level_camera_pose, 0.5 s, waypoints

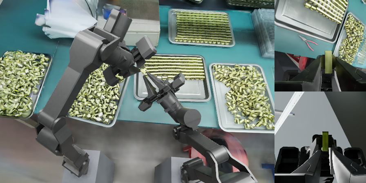R 44 536 317, -66 -44 61, -71 64 -31, 14. L 19 520 340, 55 80 24, 74 -60 30, 14. Camera 853, 1 90 44, 100 -2 0
R511634329434456561429564469014 L505630335555580524574440530014

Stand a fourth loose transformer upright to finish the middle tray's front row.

R527648367457496590428562468014 L509639345553583519585447493008
